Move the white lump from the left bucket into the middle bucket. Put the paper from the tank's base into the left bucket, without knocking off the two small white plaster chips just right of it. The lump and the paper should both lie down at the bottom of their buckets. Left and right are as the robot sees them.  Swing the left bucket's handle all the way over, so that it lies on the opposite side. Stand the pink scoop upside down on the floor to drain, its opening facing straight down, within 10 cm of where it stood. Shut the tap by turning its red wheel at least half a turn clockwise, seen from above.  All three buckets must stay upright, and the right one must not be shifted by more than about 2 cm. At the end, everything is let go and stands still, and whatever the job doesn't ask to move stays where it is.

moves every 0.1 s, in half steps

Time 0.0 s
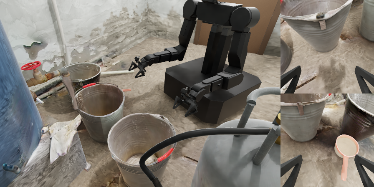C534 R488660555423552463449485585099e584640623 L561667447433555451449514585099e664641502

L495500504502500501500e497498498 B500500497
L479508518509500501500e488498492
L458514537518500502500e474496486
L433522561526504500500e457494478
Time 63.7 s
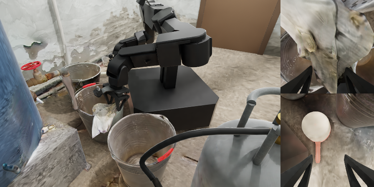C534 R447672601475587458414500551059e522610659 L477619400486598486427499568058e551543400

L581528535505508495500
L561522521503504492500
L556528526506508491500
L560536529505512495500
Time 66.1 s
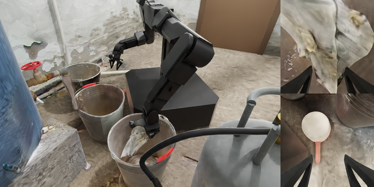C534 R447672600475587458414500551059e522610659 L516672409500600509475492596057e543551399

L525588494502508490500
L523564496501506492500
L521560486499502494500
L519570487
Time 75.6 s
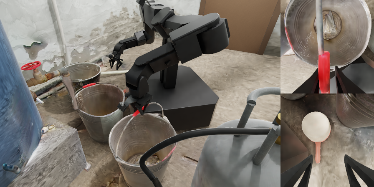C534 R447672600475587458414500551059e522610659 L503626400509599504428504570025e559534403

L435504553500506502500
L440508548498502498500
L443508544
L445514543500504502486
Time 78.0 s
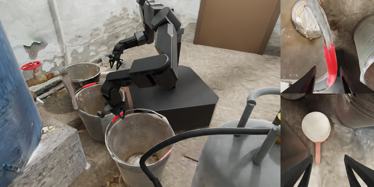C534 R447672600475587458414500551059e522610659 L478656425523597505428513568043e523569402

L499498496
L499498496
L494478497500500500507
L488456498500500500507
L467414494499502508500
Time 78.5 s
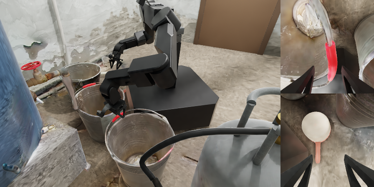C534 R447672600475587458414500551059e522610659 L477652425525597506428514568049e522567402

L458384494498504510500
L447378492496506522540
L435388498498508532540
L435392502499510538526
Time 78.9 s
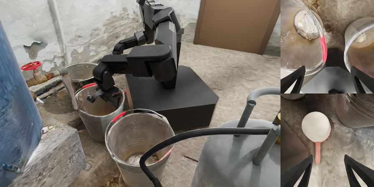C534 R447672600475587458414500551059e522610659 L467632424512599505429506570086e523558401

L423386496498512544507
L421382496500512545500
L425386496500510545500
L425388496496508544500
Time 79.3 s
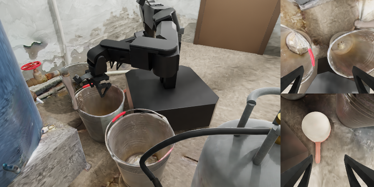C534 R447672600475587458414500551059e522610659 L453614424487599504435488575089e527554400

L427388499496506542500
L419390499493506539500
L416392495489504539500
L405398495483502536500
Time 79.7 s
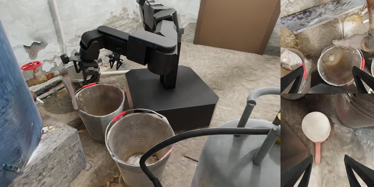C534 R447672600475587458414500551059e522610659 L436593422460592498443477579089e524551400

L405402487480498533500
L401410486477494528500
L404418482471490523500
L403426486470488521500
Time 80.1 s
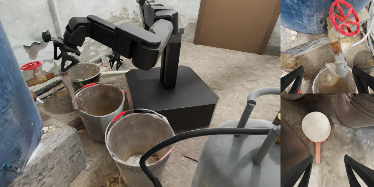C534 R447672600475587458414500551059e522610659 L416576419443580479444481580089e510548404

L403426484470488521500
L423442486477490516500
L444456486482490511500
L472474487491494506500
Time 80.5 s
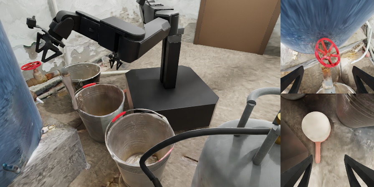C534 R447672600475587458414500551059e522610659 L403567417438570464441487579089e498544409

L491484494
L501488494
L501488494
L501488496
L501488496
L500490498
L500490498
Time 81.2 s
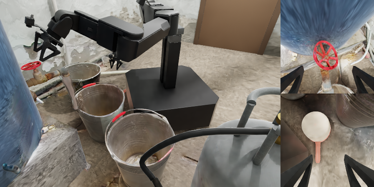C534 R447672601475587458414500551059e522610659 L401566417437569463440488579089e497543410

L500494500
hold
hold
hold
L495512495498500500496
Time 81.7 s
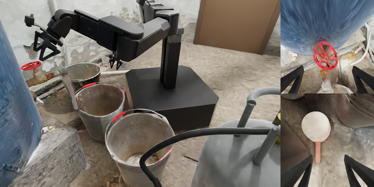C534 R447672601475587458414500551059e522610659 L401566417437568463441488579089e497543410

L488524490
L479548482500500498492
L476570477501500496495
L475568483503500494500
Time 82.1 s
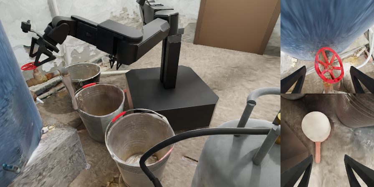C534 R447672601475587458414500551059e522610659 L397570413435566461441489580080e497546410

L475552491505500495500
L481534494
L487532496
L494528501503500496495
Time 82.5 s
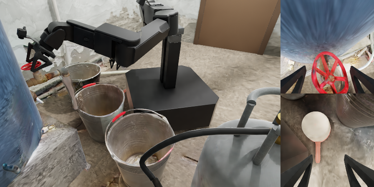C534 R447672601475587458414500551059e522610659 L393575410436566461440489580080e494549411

L497522506503500496495
L499518508502500498492
L499518508502502498492
L498520510503502496492
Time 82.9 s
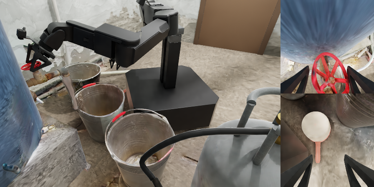C534 R447672601475587458414500551059e522610659 L393576410436566461440489579068e494549411

L501520508503502496492
L499514506503500496492
L502512502502500498492
L502510500500500498492
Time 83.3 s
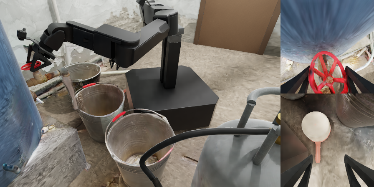C534 R447672601475587458414500551059e522610659 L393576411436567462441488580062e494550411

L502512500500500498495
L502508502500500498495
L502506502497506493506
L500506502494512491500
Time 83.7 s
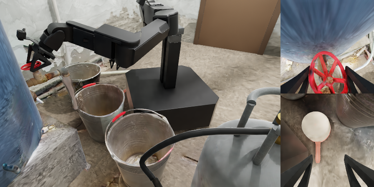C534 R447672600475587458414500551059e522610659 L393576411435567464442488581062e494550411

L502504500486522487500
L505504497479528484500
L505502493476528485500
L501490492476530489506
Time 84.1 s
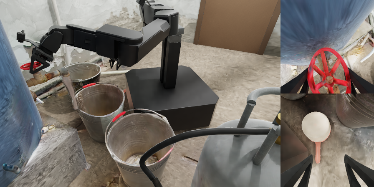C534 R447672600475587458414500551059e522610659 L393579412436570469458501591059e497548409

L499484492473530491500
L498478491472528495500
L499478494481528490500
L501476496489530484500
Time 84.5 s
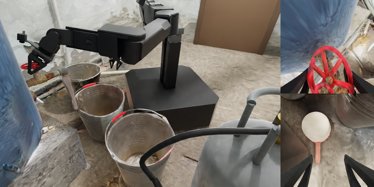C534 R447672600475587458414500551059e522610659 L393581411437574475484519597057e499544408

L499476494491528482506
L499474496491528482500
L497474495491528480500
L494474497491528482500
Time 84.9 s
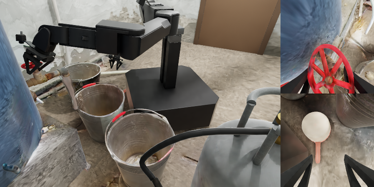C534 R447672600475587458414500551059e522610659 L394582412445582484507524597057e498541409

L492474497489526484500
L492474501487528483500
L492474501485528483500
L490476500484528485500
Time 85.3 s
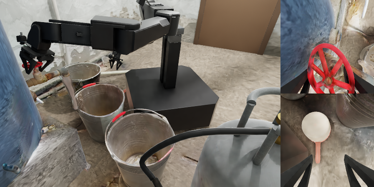C534 R447672600475587458414500551059e522610659 L395582411457590489535528589057e493537413

L490476500482530487500
L489476502480530486500
L489476502480528486500
L489476502480528486500
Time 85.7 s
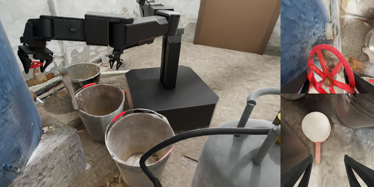C534 R447672600475587458414500551059e522610659 L395582411466593487557531576057e488533417

L491476504478530486500
L491476504476530485500
L491478504476530485500
L491478506476530485500
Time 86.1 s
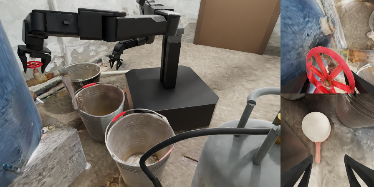C534 R447672600475587458414500551059e522610659 L396582410475595479575532557057e481530423

L491480506476530487500
L490480508476530489500
L490478508475532491500
L490478510473532491500
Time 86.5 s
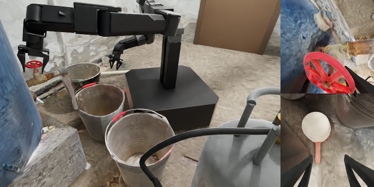C534 R447672600475587458414500551059e522610659 L395581409478592469588532534058e477527428

L490478510473532491500
L492480513471534493500
L491478517476534496500
L491480517480540496500e511464506
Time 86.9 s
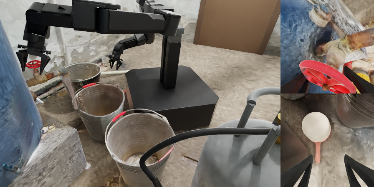C534 R447672600475587458414500550059e522610659 L395581408475588459594531510059e476525430

L492482519488542500506e518456501
L496484520488546500500
L498482522492548499500
L498484522494546499500
